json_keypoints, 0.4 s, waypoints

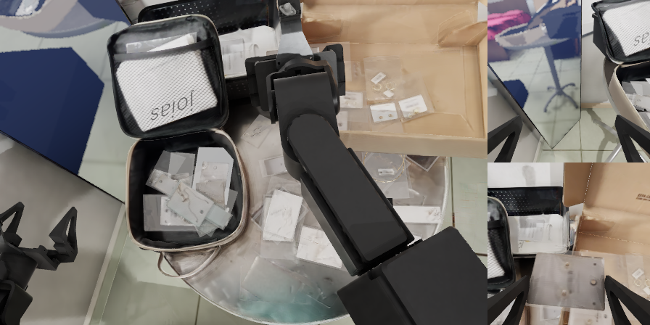R 689 -168 228, 68 14 -72, 22 -98 2, 82. L 443 239 117, 93 3 -38, 3 -100 -1, 99. Camera 378 -206 750, 28 16 -95, 14 -98 -13
{"right": {"points": [606.7, -185.7, 313.5, 677.5, -118.8, 226.8, 700.0, -218.2, 228.4]}, "left": {"points": [332.4, 235.3, 162.0, 445.0, 179.2, 116.1, 441.8, 298.4, 117.2]}}

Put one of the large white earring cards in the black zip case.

{"right": {"points": [532.4, -64.0, 256.1, 600.0, 2.4, 168.2, 624.1, -90.3, 169.0]}}
